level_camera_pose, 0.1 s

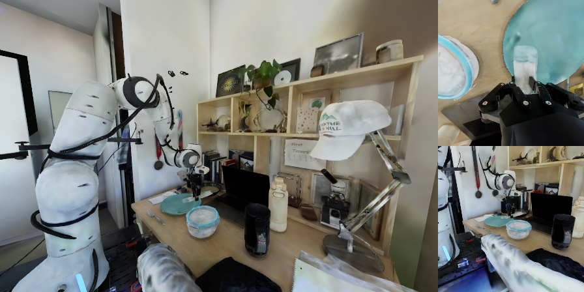R -147 430 835, 0 100 1, -46 -1 89, 42. Camera 505, 0 12 99, 100 0 0
R463607459500600501454499589042

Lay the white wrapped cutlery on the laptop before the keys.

R472607456500600500471500596002
